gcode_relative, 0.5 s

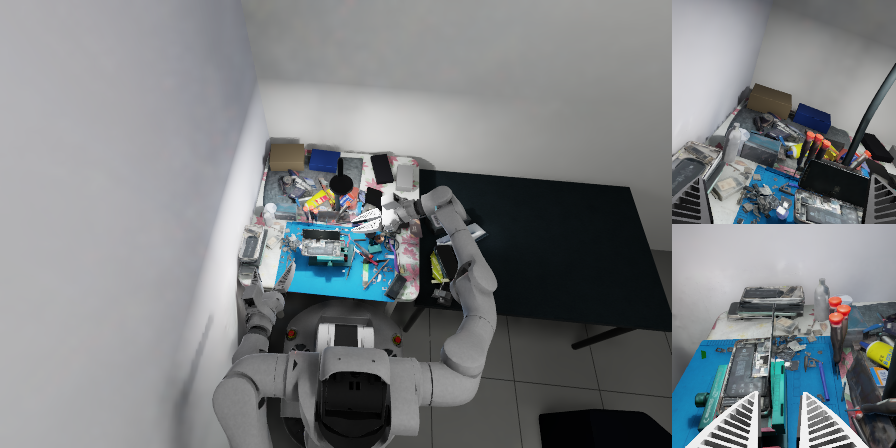R 581 -14 161, -5 84 -53, 99 0 -11, 29. L 360 249 250, 94 -3 -35, 9 -94 32, 119. Camera -100 38 1399, 48 2 -87, 5 -100 1

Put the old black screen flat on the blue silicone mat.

T1 G91 G1 X-7.7 Y28.6 Z-4.9 A0.0 B0.0 C0.0 S24.3
T2 G91 G1 X0.0 Y0.0 Z0.0 A0.0 B0.0 C0.0 S118.5
